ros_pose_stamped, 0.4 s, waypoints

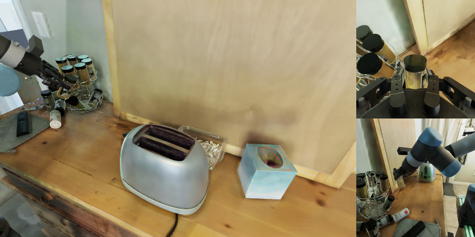R 447 102 206, 64 -25 -73, -52 -83 -18, 40. Camera 35 -561 526, 75 34 -57, 44 -90 5
pose: {position: {x: 0.4468, y: 0.1024, z: 0.2062}, orientation: {x: 0.884, y: -0.288, z: 0.368, w: 0.019}}
gripper: {position: 0.0400}

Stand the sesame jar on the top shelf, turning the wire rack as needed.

pose: {position: {x: 0.3720, y: 0.1716, z: 0.2762}, orientation: {x: 0.867, y: -0.160, z: 0.468, w: 0.063}}
gripper: {position: 0.0001}
